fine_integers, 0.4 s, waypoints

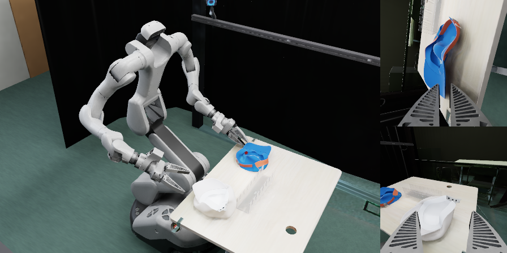R 299 -363 180, 82 38 -42, 42 -91 0, 119. L 304 235 39, 86 7 -50, -48 -18 -86, 24. Base. Camera 1012 -1356 1321, -47 68 -56, 82 57 0
29916,-36297,18022,-24123,-5350,-15342,11909,30367,23543,3907,-17538,14107,-9450,2356,0,0,0

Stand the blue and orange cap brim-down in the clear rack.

29917,-36296,18014,-24126,-5346,-15335,11902,33420,23960,2477,-17473,14040,-9489,2400,0,0,0
